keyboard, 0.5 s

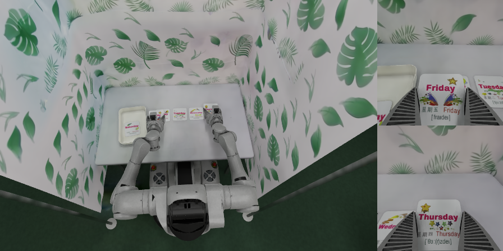R 161 1303 812, -5 57 82, 100 1 5, 92. L -205 1278 738, -7 61 79, 100 1 9, 94. Camera 1351, 0 88 47, 100 -1 0

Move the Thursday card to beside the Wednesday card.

R> d8 f27 k5 l1 x5 L> d123 f28 w42 k1 e2 x10
